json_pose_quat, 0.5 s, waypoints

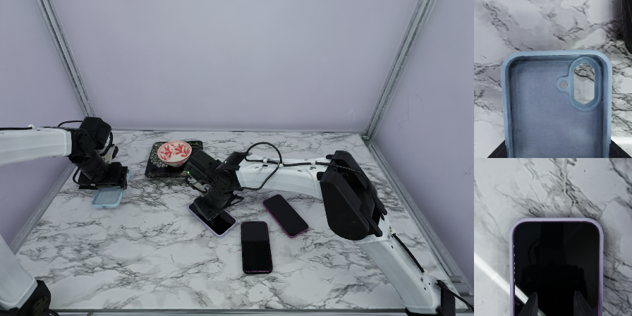R 312 70 26, 31 26 -91, 71 -71 4, 29. L 370 365 65, 33 1 -94, 4 -100 0, 75. Camera -180 -1 645, 76 -1 -65, 0 -100 1
{"right": {"position": [0.312, 0.070, 0.026], "rotation": [0.063, -0.902, -0.378, -0.197], "gripper": 0.029}, "left": {"position": [0.370, 0.365, 0.065], "rotation": [0.004, -0.985, -0.020, -0.170], "gripper": 0.075}}

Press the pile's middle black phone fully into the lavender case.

{"right": {"position": [0.305, 0.059, 0.017], "rotation": [0.049, -0.907, -0.381, -0.173], "gripper": 0.028}, "left": {"rotation": [0.004, -0.985, -0.020, -0.171], "gripper": 0.065}}
